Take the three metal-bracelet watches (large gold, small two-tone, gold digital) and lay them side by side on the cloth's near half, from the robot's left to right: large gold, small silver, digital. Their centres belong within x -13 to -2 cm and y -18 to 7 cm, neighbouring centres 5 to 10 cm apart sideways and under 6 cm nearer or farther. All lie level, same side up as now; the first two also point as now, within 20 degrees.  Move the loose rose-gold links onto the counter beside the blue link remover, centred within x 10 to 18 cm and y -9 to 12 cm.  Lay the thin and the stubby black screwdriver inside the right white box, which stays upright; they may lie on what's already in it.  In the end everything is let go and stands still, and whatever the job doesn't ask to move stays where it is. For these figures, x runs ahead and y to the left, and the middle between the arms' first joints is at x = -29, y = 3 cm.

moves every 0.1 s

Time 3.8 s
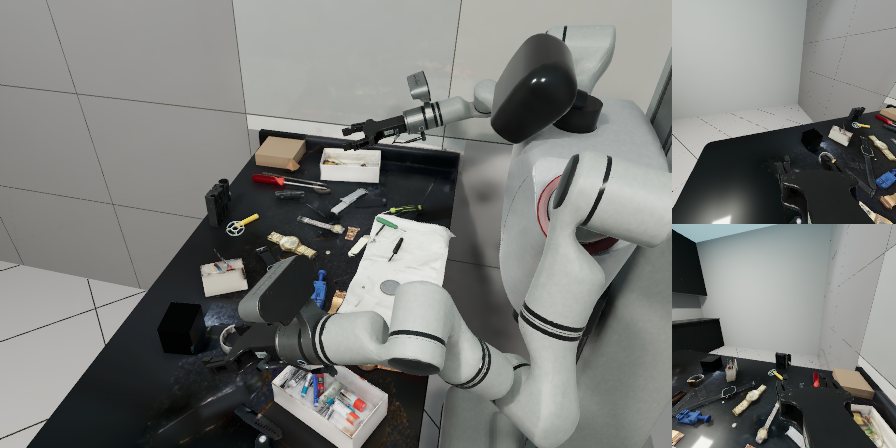C538 R502653527404528499499499600063e615643489 L457650370428556541550500587063e553640344

R504505494500500492495
R508509488500501484495
R509511486502500481493
R509511487502500481495e499491532
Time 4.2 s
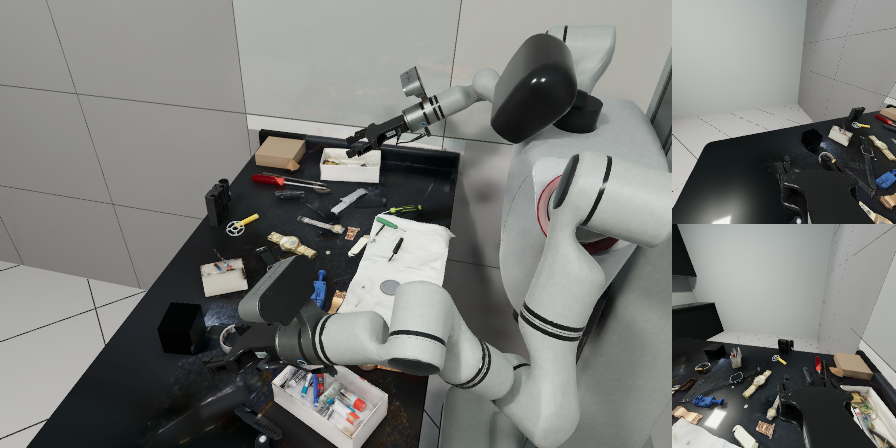C538 R504656523410545500501502600057e615642492 L457650370428556541550500587063e553640344

R509510487502500481493e493489536
R510510489503500481495
R509510488502500481493
R509509487501500481495
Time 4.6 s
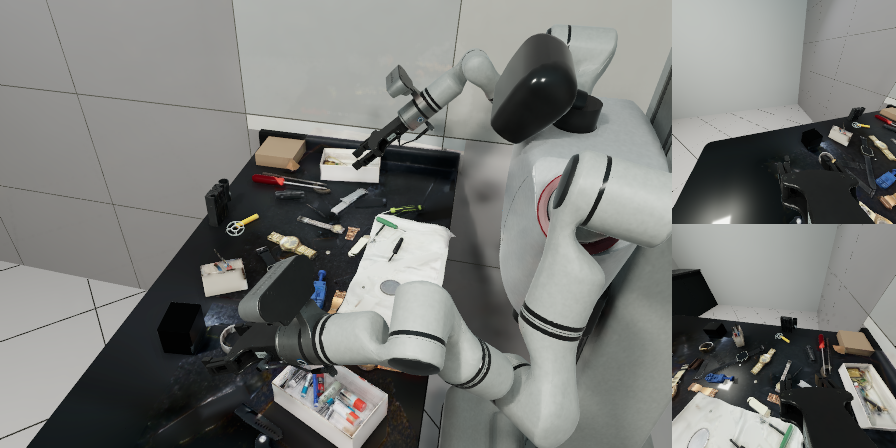C538 R509662516429570500504503600048e606638507 L457650370428556541550500587063e553640344

R508508487502500481493
R508507487502499481495
R508507487501500481493
R508508488501500482495
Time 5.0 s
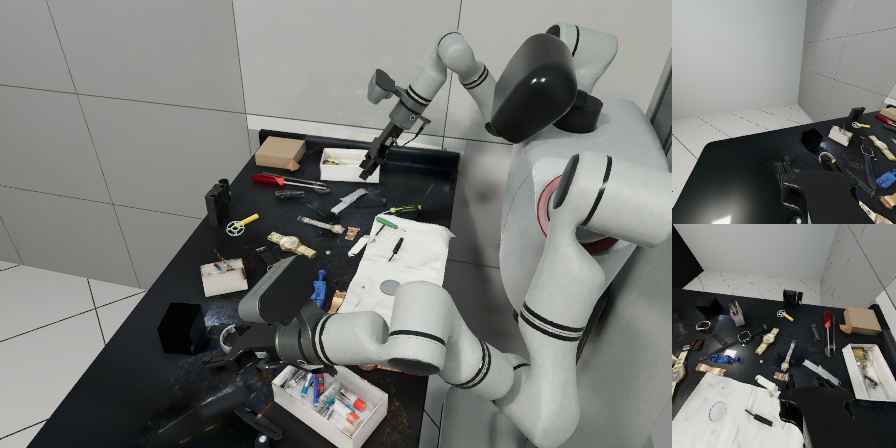C538 R513665511448586501505502600041e590632515 L457650370428556541550500587063e553640344

R503504493501499490500
R503503494501500491495e482484510
R506506492500501488500e479480512
R505504492501499489500
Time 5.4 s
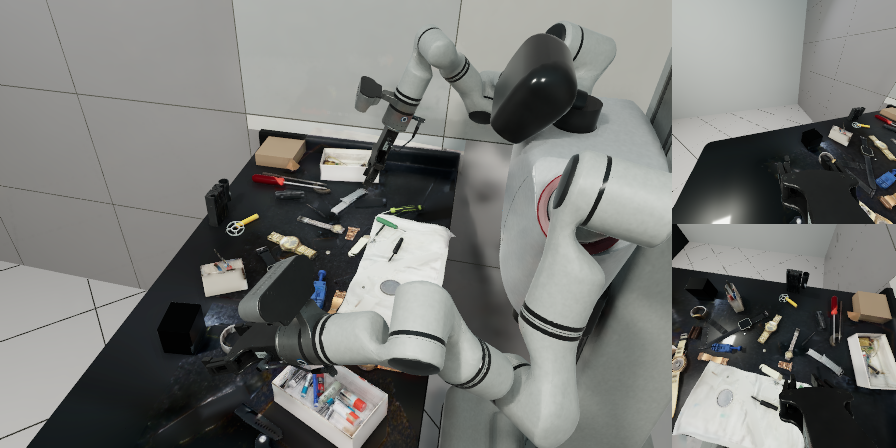C538 R515668506466594501506501600034e580625519 L457650370428556541550500587063e553640344

R503501497501500494500
R502502496500500495500
R503503496500500493500e491484510
R503503494500500493500e490480512
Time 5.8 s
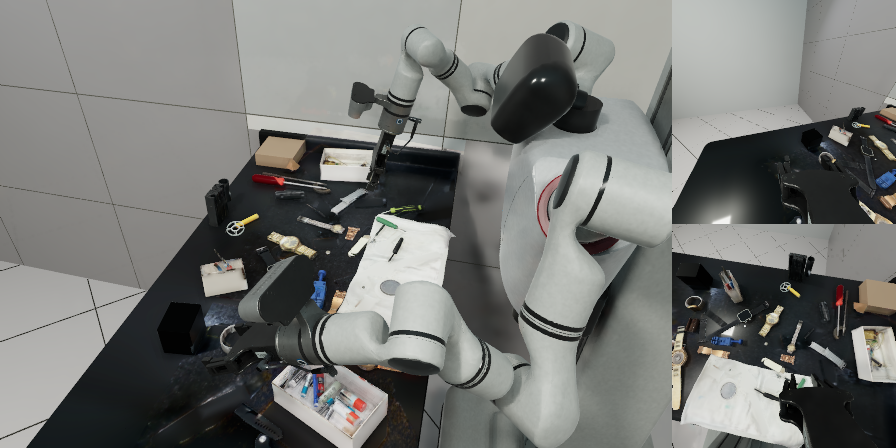C538 R517670504475597501506501600034e574621520 L457650370428556541550500587063e553640344

R502501497500500493500
R503502496500500493500
R502502497500500495500
R501501498e498490506
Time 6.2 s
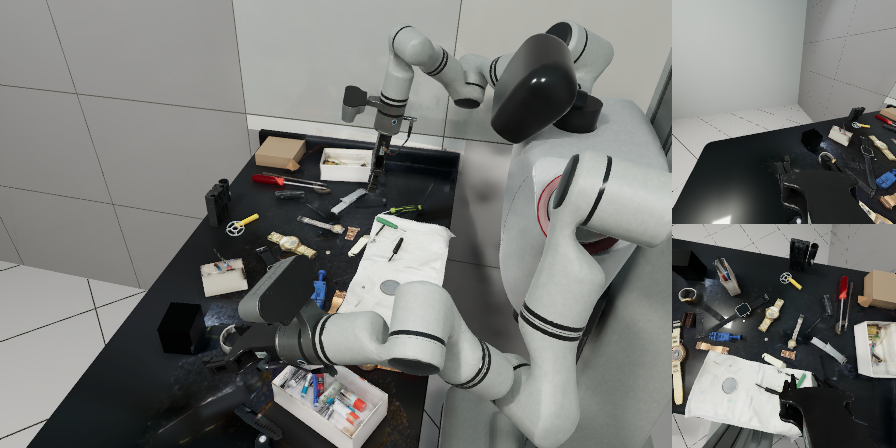C538 R518670503483598501507500600034e571617521 L457650370428556541550500587063e553640344

Re501491507
R499499501
hold
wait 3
R503505497500493501495
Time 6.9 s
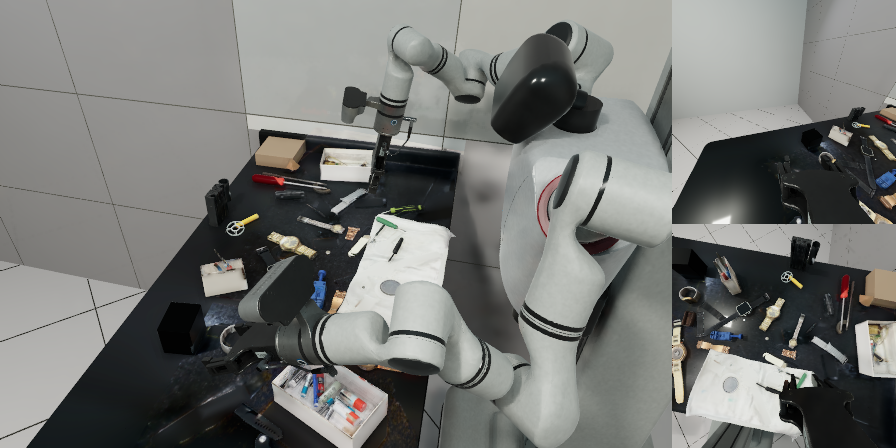C538 R518671502482598501504500600033e572616523 L457650370428556541550500587063e553640344

R507510493499485502495
R510513492499483501500
R510513493499483501500e518500510
R510513492499483502500e519499509
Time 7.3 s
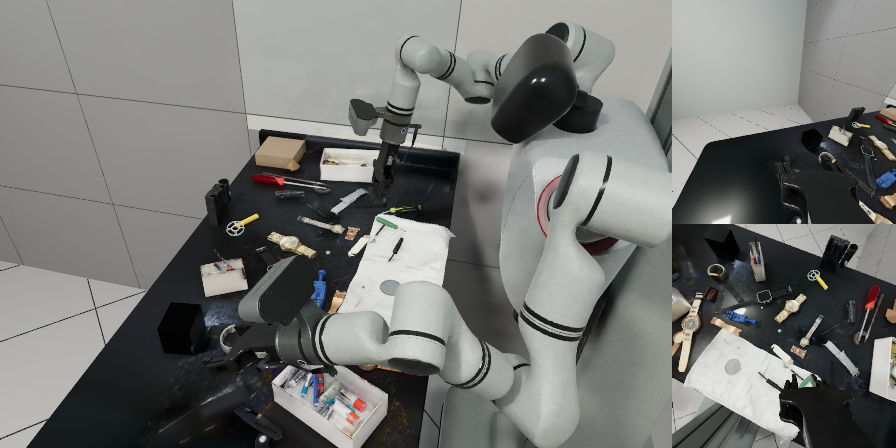C538 R521675499480598495479501598029e577617525 L457650370428556541550500587063e553640344

R510513494499484502500
R510513492499484501500
R510513492499483501500
R510513491498483501500
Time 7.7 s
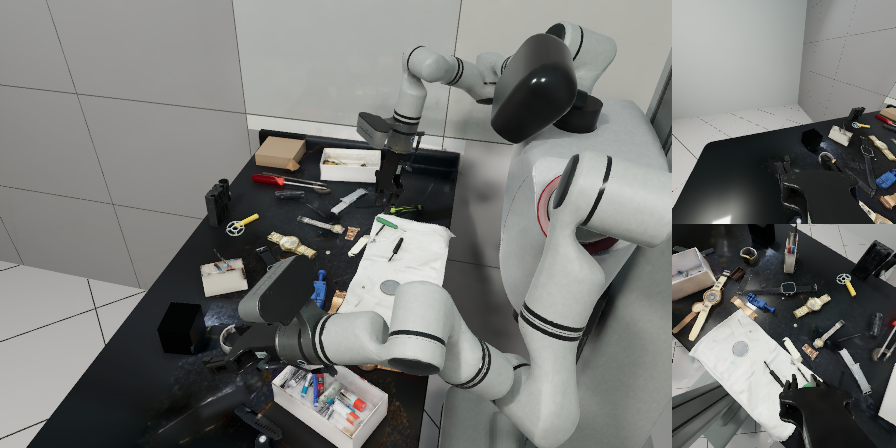C538 R524680495480597488454501589029e584618527 L457650370428556541550500587063e553640344

R510513492498484501500
R510513492499483501500
R510513493499483501500
R510513492499484501500
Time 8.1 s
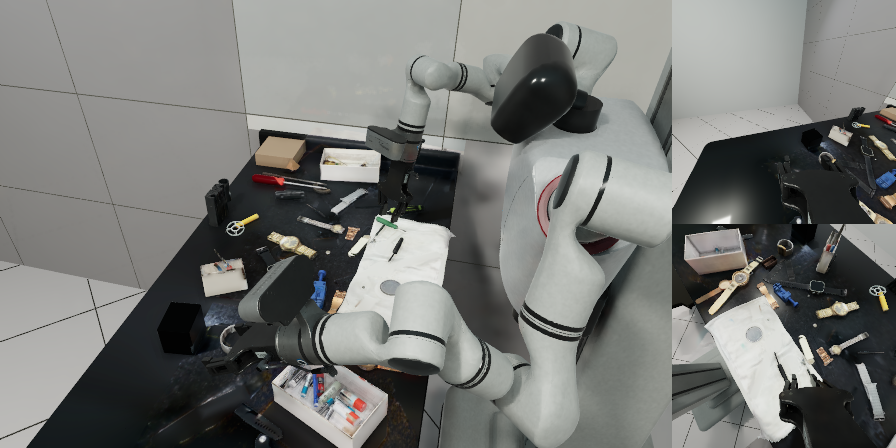C538 R528685492482597482432501574029e588620527 L457650370428556541550500587063e553640344

R511513492499484501500
R510512492498485501495
R508510494498488501495
R507508496499491501500
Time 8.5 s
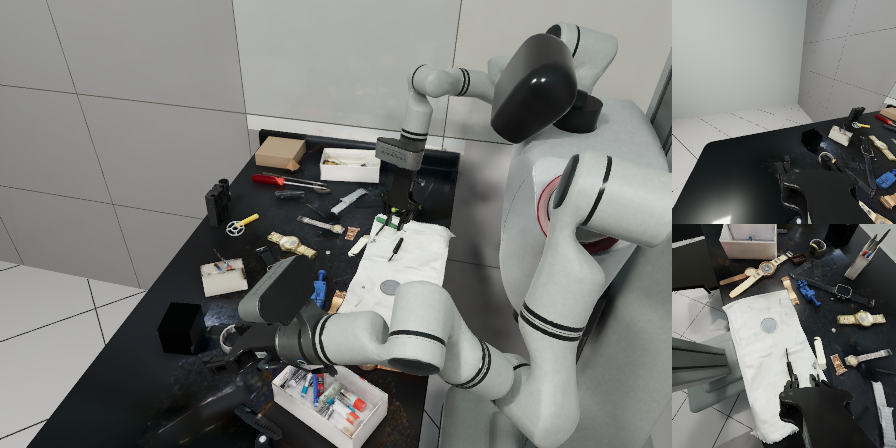C538 R531690489484596477418500558025e591620527 L457650370428556541550500587063e553640344

R505505498500495500500
R504505498500495500500
R504505497499493500500
R505506496499493500500
